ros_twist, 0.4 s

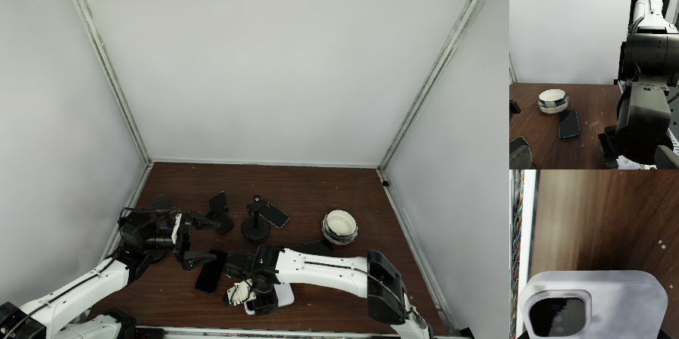R 117 21 68, 0 1 -100, 96 28 0, 75. L 194 155 267, 2 -100 -1, -100 -2 2, 88. Camera -124 49 876, 69 0 -72, 3 -100 2

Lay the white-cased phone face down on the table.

right_twist: {linear: {x: -0.001, y: 0.000, z: 0.002}, angular: {x: -0.02, y: 0.00, z: 0.01}}
right_gripper: {position: 0.057}
left_twist: {linear: {x: 0.000, y: 0.000, z: -0.004}, angular: {x: 0.01, y: 0.01, z: 0.00}}
left_gripper: {position: 0.088}
